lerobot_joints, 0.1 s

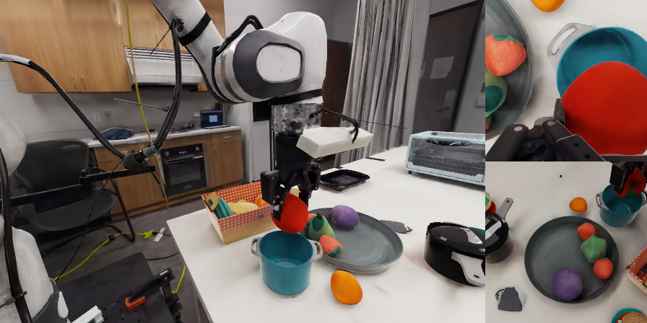R joints -8 -6 -5 -146 1 138 -96, 430 -97 157, -2 2 -100, -99 14 3, 67. Camera 127 -328 374, 60 76 -27, 77 -63 -5
{"j1.pos": -8.2, "j2.pos": -5.9, "j3.pos": -4.8, "j4.pos": -145.6, "j5.pos": 1.2, "j6.pos": 138.3, "j7.pos": -95.7, "grip.pos": 76}

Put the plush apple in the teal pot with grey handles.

{"j1.pos": -8.6, "j2.pos": -8.2, "j3.pos": -4.8, "j4.pos": -148.9, "j5.pos": 0.2, "j6.pos": 141.2, "j7.pos": -94.2, "grip.pos": 31}
